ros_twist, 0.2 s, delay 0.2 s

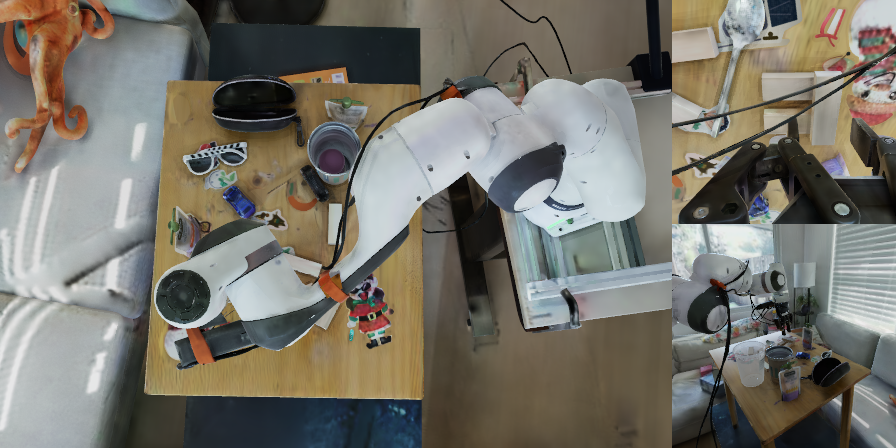R 718 142 72, 4 -15 -99, 99 16 2, 47. Camera 528 294 1235, -3 -20 -98, -99 14 0

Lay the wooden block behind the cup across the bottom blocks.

twist: {linear: {x: -0.139, y: -0.044, z: 0.019}, angular: {x: -0.06, y: 0.00, z: -0.09}}
gripper: {position: 0.047}
